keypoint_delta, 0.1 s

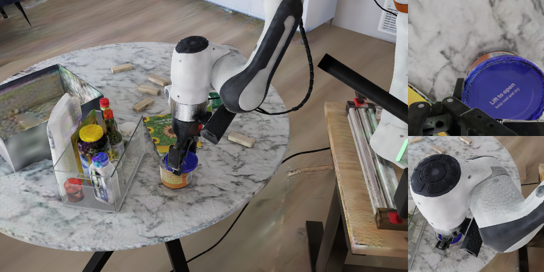R -57 754 844, -8 100 2, -39 -1 -92, 88. Camera 814, -1 62 79, 100 1 0

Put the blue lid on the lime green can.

R500499502502499502505502501
